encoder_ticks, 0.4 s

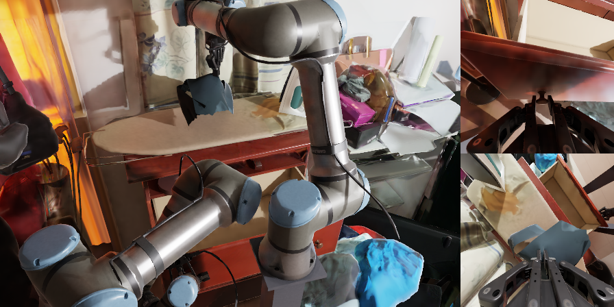R joints -76 -117 -70 -82 90 138, 695 -236 227, -1 0 -100, -83 56 1, 9. L joints -145 -183 -134 77 116 -57, 181 -22 -283, 63 -13 -76, 7 -97 23, 29. Camera -558 28 817, 77 -20 -61, -25 -97 0
1179,716,1248,1119,3077,3614,9,393,-33,520,2926,3364,1394,29

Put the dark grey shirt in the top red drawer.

1170,865,1135,1087,3077,3605,0,394,-33,517,2928,3370,1395,0
